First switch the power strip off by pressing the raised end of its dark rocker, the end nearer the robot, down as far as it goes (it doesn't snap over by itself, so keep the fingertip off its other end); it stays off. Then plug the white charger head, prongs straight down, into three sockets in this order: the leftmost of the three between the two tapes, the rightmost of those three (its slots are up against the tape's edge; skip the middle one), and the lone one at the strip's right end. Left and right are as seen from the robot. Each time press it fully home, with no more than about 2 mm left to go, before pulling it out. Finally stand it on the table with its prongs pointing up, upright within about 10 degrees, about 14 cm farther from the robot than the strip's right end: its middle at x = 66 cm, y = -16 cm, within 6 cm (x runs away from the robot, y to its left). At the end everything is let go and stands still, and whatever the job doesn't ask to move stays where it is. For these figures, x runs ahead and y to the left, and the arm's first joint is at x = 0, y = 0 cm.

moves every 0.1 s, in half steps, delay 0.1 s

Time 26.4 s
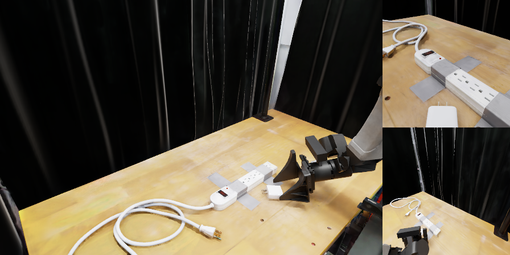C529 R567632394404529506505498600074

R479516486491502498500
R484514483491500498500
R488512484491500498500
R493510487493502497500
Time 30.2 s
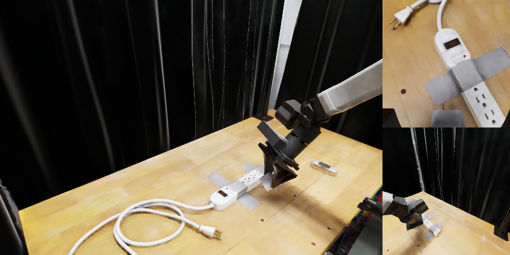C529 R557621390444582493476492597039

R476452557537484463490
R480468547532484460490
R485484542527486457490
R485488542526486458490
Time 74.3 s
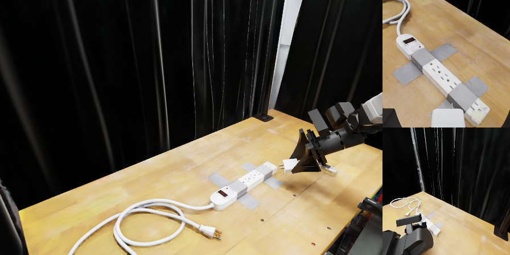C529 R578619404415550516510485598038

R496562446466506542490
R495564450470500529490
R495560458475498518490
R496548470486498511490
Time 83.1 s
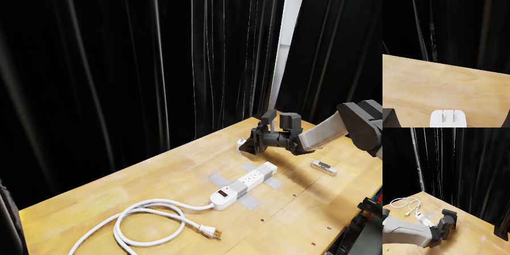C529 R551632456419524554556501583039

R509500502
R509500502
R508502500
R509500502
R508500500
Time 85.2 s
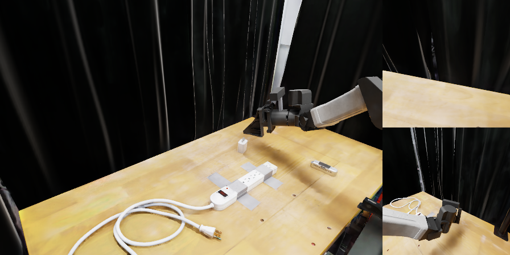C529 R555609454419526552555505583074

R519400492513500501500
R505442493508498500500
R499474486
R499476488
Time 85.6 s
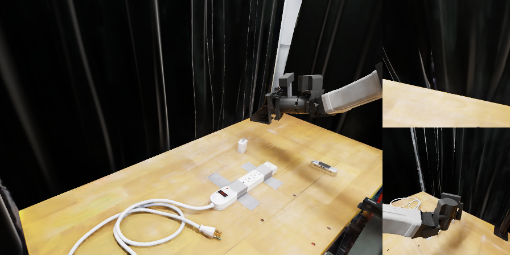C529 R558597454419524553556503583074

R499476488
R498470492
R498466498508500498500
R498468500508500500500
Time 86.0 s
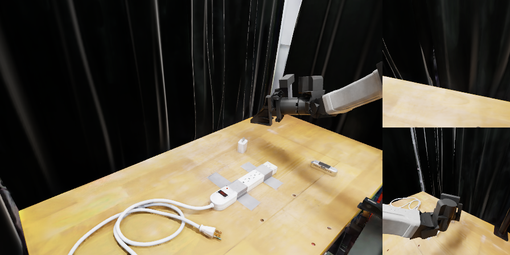C529 R559598453419525553555504583074

R498484500
hold
R500512500
R500510502
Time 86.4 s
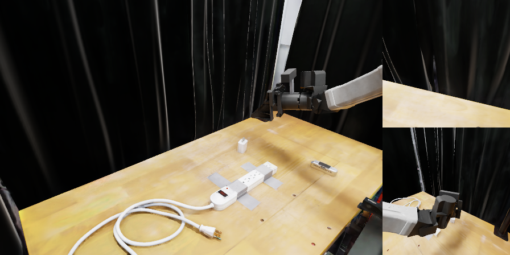C529 R559593453419523553555501584074

R500508502
R500508502
R502510502
R502510502
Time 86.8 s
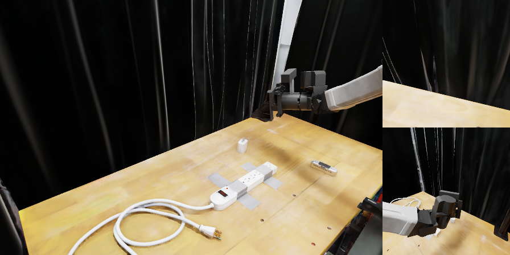C529 R559593453419523553555501584074

R500510502
R500510500
R500510500
R502510500
R502510500
R500510500
R500510500
R500508500
R500508500
R500508500
R500508500
R500508500
R500508500
R500506500
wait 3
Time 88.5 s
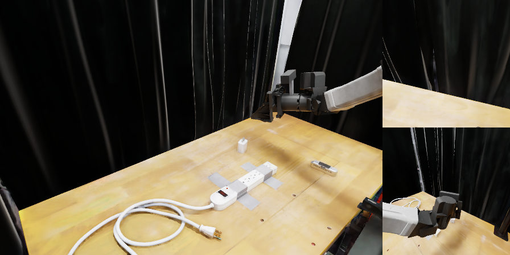C529 R559594453419523553555501584074

hold
hold
hold
hold
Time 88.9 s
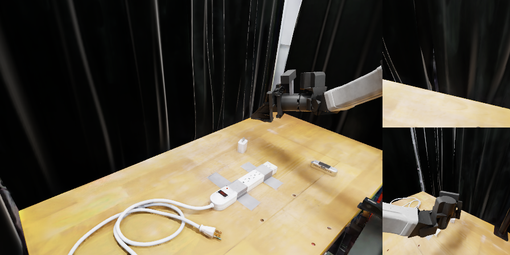C529 R559594453419523553555501584074

done
